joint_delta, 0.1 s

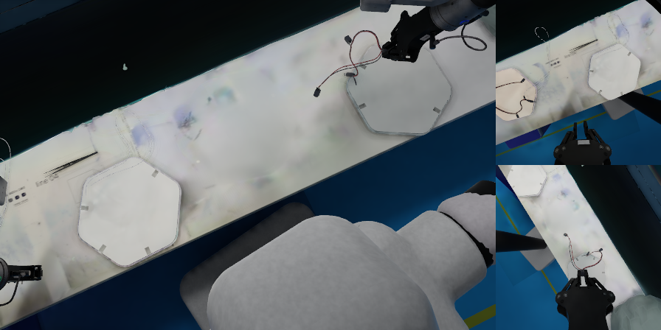R joints 70 108 -73 -115 37 44 66, 294 -396 251, 19 27 -95, 75 -66 -4, 8. L joints -126 74 144 -109 -90 68 -3, 335 368 153, 0 0 -100, -50 -86 0, 17. Camera 110 37 1093, 18 -12 -98, -56 -83 0

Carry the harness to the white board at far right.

R480563513480494507496492 L500500500500500500500501
